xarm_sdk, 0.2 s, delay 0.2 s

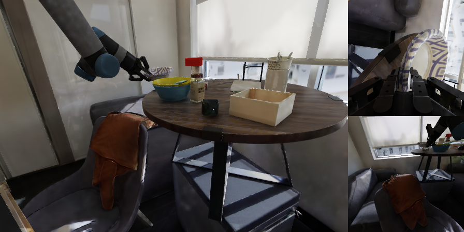R 682 -11 79, 74 -23 -64, 61 -18 77, 16. Camera 72 -612 203, 74 56 -37, 58 -81 -5
arm.set_servo_cartesian([682.0, -10.8, 78.6, 129.5, 0.1, 73.0])
arm.set_gripper_position(161)

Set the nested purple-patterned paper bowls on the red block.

arm.set_servo_cartesian([682.6, -10.1, 84.5, 129.2, 0.1, 73.1])
arm.set_gripper_position(163)
